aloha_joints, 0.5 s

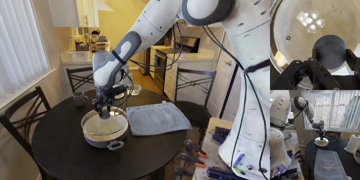R joints 18 34 -7 -106 5 143 16, 644 130 157, 5 0 -100, 11 99 1, 54. Camera 131 569 598, 52 -75 -41, -82 -57 0
[0.316, 0.592, -0.121, -1.855, 0.094, 2.497, 0.275, 0.61]

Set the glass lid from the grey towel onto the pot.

[0.314, 0.628, -0.116, -1.853, 0.101, 2.530, 0.273, 0.16]
